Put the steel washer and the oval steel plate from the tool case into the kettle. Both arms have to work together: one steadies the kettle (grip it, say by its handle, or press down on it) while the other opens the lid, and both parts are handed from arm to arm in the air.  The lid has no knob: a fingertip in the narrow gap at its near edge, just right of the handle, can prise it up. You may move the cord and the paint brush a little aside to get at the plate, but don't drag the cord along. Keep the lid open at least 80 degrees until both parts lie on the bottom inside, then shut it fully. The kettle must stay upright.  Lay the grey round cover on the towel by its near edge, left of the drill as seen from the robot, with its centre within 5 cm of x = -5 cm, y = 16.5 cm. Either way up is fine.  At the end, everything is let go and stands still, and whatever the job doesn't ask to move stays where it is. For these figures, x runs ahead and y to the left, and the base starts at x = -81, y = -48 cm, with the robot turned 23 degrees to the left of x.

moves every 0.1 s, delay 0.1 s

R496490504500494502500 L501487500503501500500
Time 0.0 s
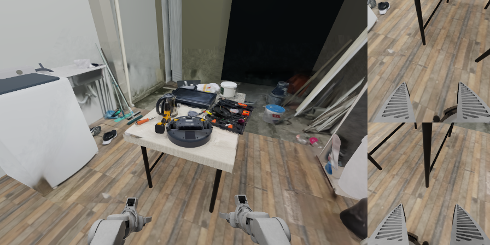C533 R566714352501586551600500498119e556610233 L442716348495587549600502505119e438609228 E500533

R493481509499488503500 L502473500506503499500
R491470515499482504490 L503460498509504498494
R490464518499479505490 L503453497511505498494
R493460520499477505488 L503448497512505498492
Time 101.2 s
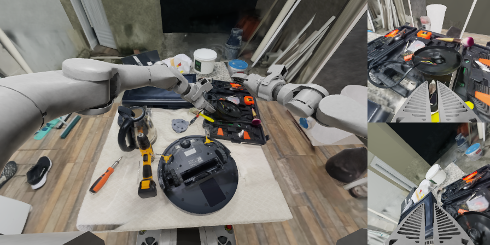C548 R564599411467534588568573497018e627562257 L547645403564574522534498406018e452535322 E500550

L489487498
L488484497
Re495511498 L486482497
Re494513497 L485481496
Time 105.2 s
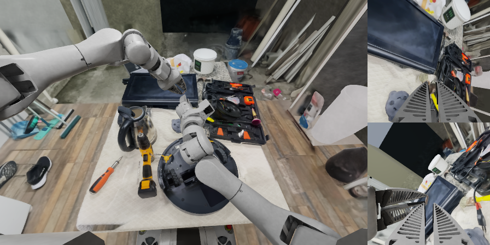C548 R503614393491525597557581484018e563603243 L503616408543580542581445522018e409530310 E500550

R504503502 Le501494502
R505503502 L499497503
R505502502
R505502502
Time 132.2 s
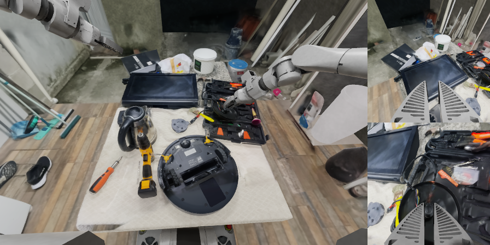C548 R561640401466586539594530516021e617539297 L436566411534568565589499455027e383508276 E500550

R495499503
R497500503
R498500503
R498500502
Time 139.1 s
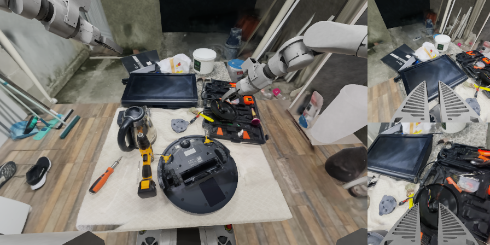C548 R556623398465586537591522536047e619531296 L436566411534568565589499455027e383508276 E500550

R474496490504478491515
R474498489503479491511
R474498489503479491515e488498513
R474497490504478491510e488498513
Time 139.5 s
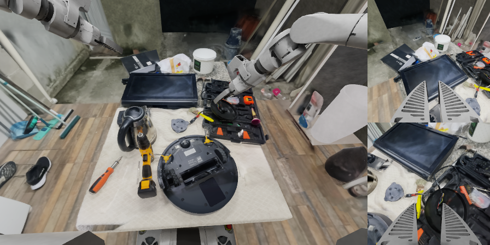C548 R546620395466588532578508562065e615528301 L436566411534568565589499455027e383508276 E500550

R471503488503478492514
R469506487502478493510
R465510489501478495518
R459513491501477496514
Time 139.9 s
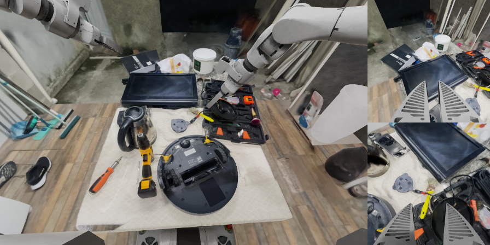C548 R535622390466591524556499583083e609527307 L436566411534568565589499455027e383508276 E500550

R456519492499477497519
R453523492498476498513
R455526491498477499519e465516520
R456526490498478499513e464520517
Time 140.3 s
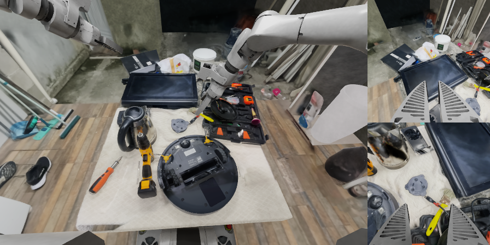C548 R519629387463592511527499596106e597529314 L436566411534568565589499455027e383508276 E500550

R461523491498481499513
R465519492498484500508
R481513494499491500505
R494508496500497499500
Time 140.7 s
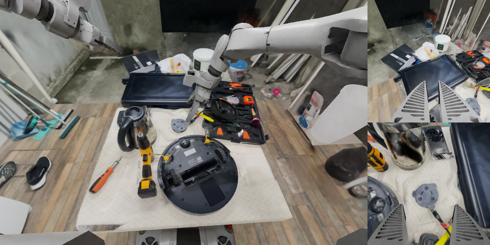C548 R506635385462592502507501600118e587533318 L436566411534568565589499455027e383508276 E500550

R501505499
R502504499
R502504499
R502504499
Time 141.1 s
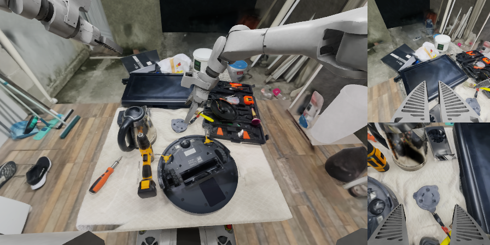C548 R506635385462593502507501600118e586534319 L436566411534568565589499455027e383508276 E500550

R501503500
R501502500
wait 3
R495508499500501500500
R489515498500502500500
R483522496499504501500
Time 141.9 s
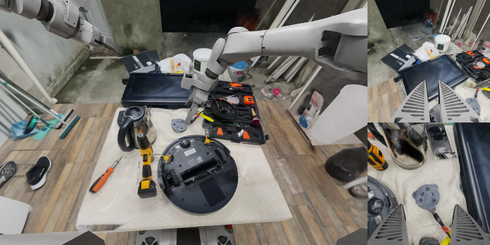C548 R505639385464593503508500600118e585536319 L436566411534568565589499455027e383508276 E500550

R479525496499505501500
R480527495499505501500
R482525495499504501500
R487523496
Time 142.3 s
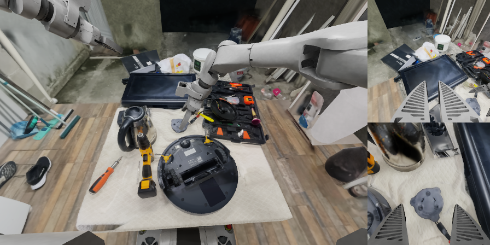C548 R499649384463593505514500599118e580542319 L436566411534568565589499455027e383508276 E500550

R490521497
R492518499
R494517500
R496515500
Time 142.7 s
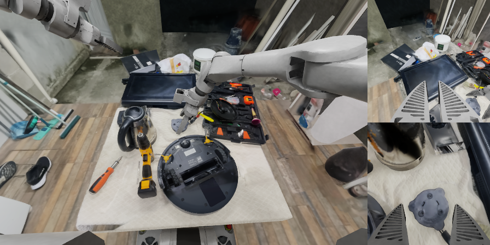C548 R497656383463593505515501599118e576547318 L436566411534568565589499455027e383508276 E500550

R496513500
R497508500500500500467
R498503499500500500467
R499501500500500500480
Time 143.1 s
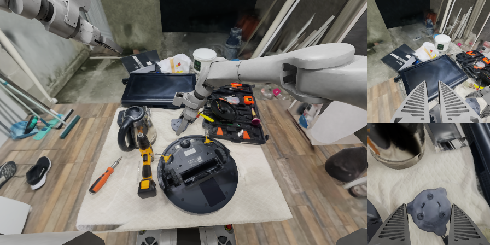C548 R496659383463593505515501599106e575549317 L436566411534568565589499455027e383508276 E500550

R499501500500500500480e500505499
R499501500500500500480
R500501498
hold
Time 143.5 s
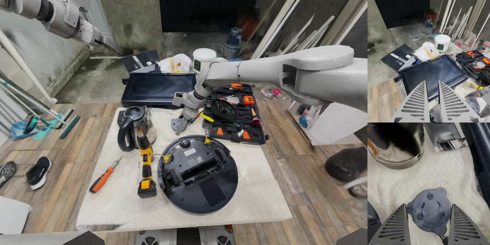C548 R496660383463593505515500599106e575550317 L436566411534568565589499455027e383508276 E500550

hold
hold
hold
R500493500
R500486500
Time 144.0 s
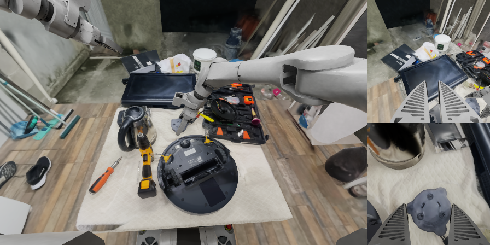C548 R496659383463593505515501599106e576549317 L436566411534568565589499455027e383508276 E500550

R500476501
R499470501
R500462500
R502458498
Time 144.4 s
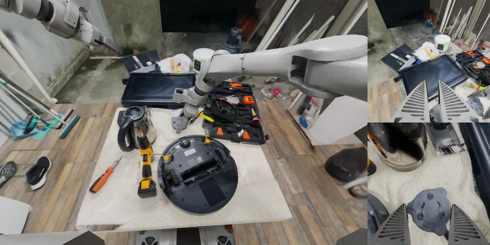C548 R497650381464593504515502599106e579543318 L436566411534568565589499455027e383508276 E500550

R505453496
R506450494
R505451490e521482497
R503454486e520485496
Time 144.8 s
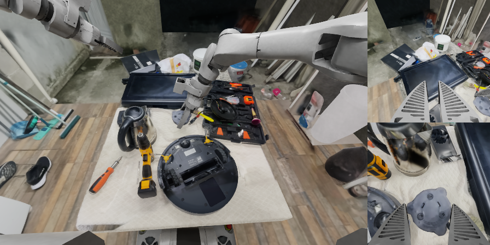C548 R498632376463593504515502599106e587535318 L436566411534568565589499455027e383508276 E500550

R503466474501498500490
R498470467
R494475459501497501490
R492481453501496500490
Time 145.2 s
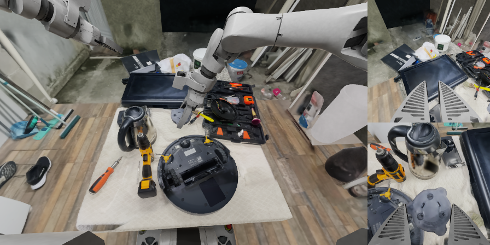C548 R498622362463593503512502599106e594531316 L436566411534568565589499455027e383508276 E500550

R491484449501496500490
R491484448501496500490
R492486448501496500490
R491487448501496500490
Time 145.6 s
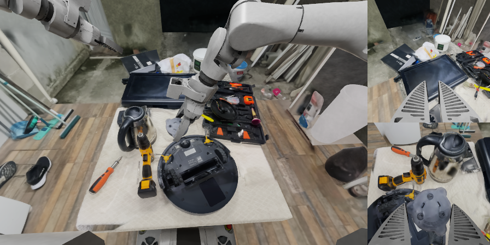C548 R494616340463593501507501600106e597530315 L436566411534568565589499455027e383508276 E500550

R489488449500496501490
R486489451501496501490
R478492457501497500490e485487509
R470495460501497500490e475481513
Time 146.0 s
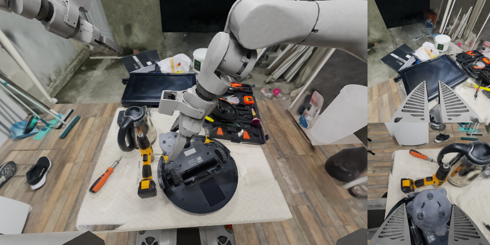C548 R490614319464593498503503600106e594529316 L436566411534568565589499455027e383508276 E500550

R458496469503498501490
R451500471502498502490
R447502471
R446503471
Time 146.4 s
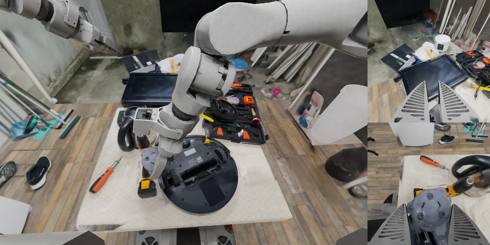C548 R474615306463593499502502600106e579526321 L436566411534568565589499455027e383508276 E500550

R446503470
R446504469
R447505470
R448506470
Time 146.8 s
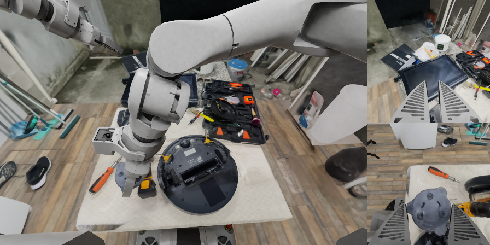C548 R455618295463593499501501600106e559526322 L436566411534568565589499455027e383508276 E500550

R456512474
R463518477
R474527486
R481532491
